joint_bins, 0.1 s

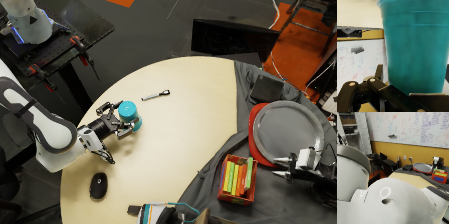R joints -50 67 33 -90 43 106 -139, 616 8 86, 10 98 -16, -99 11 0, 87. Camera 1026 -239 966, -31 34 -89, 73 68 1

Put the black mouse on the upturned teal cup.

125 122 129 126 126 126 130 254
